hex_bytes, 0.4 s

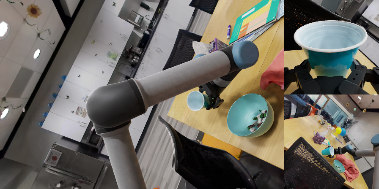R -227 459 759, -86 26 45, 25 -54 80, 75. Camera 568, -40 21 90, 46 89 0

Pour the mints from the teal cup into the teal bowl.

7A68788CB783735B861F4
